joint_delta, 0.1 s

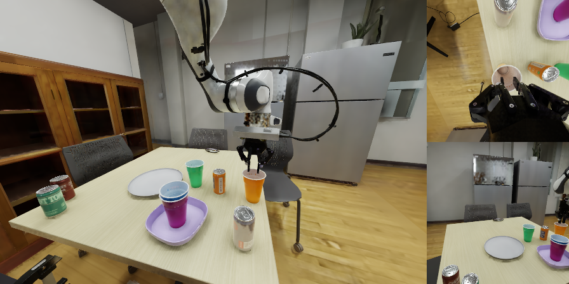R joints -24 41 -6 -93 5 134 -22, 604 -331 141, 0 1 -100, 19 98 1, 31. Camera 101 -292 388, 94 22 -27, 22 -97 -3

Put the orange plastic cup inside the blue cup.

R498524501519502506498500
